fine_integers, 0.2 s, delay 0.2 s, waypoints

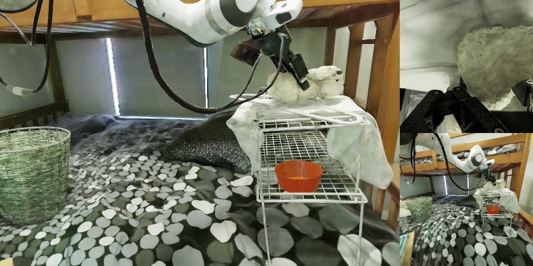R 828 -9 437, 53 -18 -83, 42 90 8, 59. Camera 208 -476 541, 52 80 -30, 83 -55 -5
82849,-860,43653,5847,24782,-673,5887

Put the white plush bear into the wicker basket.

73829,7197,49376,5895,24977,-792,1827
